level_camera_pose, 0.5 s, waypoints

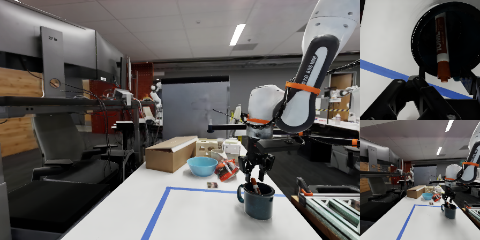R 278 284 635, -3 99 10, -98 0 -22, 53. Camera 393, 0 9 100, 100 1 0
R569571409497599510402500478053

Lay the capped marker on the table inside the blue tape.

R569572410498599510403500478000
